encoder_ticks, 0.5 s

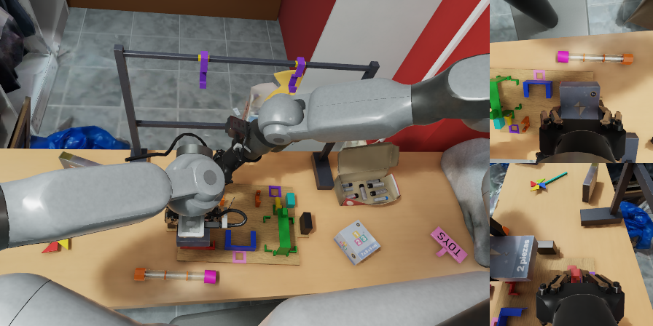R joints 39 78 -98 82 91 -24 -21, 472 156 56, -1 51 -86, 99 -11 -8, 20. L joints 123 34 -75 -130 27 -20 56, 350 186 109, 18 -6 -98, 12 99 -4, 71. Camera 15 232 873, 53 -20 -83, -16 -98 14
2487,2940,932,2986,3087,1771,1809,20,3445,2435,1197,566,2357,1822,2680,71

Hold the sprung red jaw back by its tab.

2484,2942,929,2985,3086,1770,1811,12,3548,2528,1192,633,2458,1903,2643,64
